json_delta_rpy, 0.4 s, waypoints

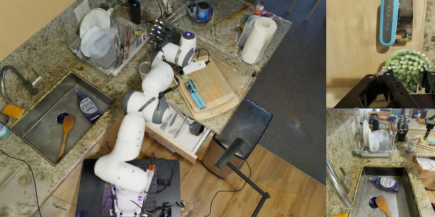R 669 -329 101, -3 -2 -100, -40 92 -1, 39. Camera -275 -184 1482, 45 0 -89, 0 -100 1

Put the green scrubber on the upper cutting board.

{"arm": {"position": {"x": 34.0, "y": -21.9, "z": -8.3}, "rotation": {"roll": 1.2, "pitch": -1.8, "yaw": -0.1}, "grip": 0.00}}
